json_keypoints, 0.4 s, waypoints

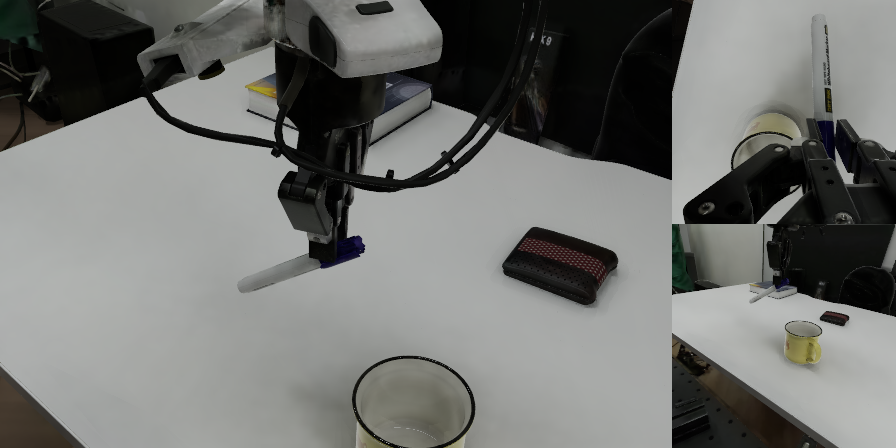R 419 -16 189, -1 2 -100, 92 39 -1, 15. Camera 92 -323 516, 61 55 -57, 67 -74 0
{"arm": {"points": [420.9, -17.6, 309.2, 403.3, -22.4, 189.3, 435.4, -8.9, 189.1]}}

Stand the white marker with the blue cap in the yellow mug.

{"arm": {"points": [406.6, -116.2, 327.6, 394.8, -150.4, 212.8, 415.2, -151.4, 212.8]}}
